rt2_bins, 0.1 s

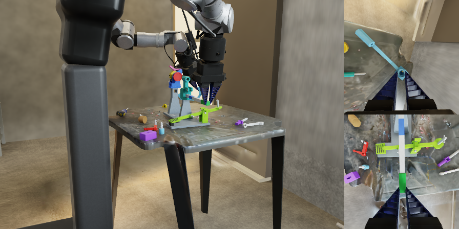R 349 -197 121, 3 26 -96, 100 -4 2, 16. L 567 287 103, 46 24 -85, 82 26 52, 20. Camera -218 -1180 325, 39 90 -22, 92 -40 0

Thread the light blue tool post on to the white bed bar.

0 128 128 128 128 128 128 255 127 131 135 136 120 119 255
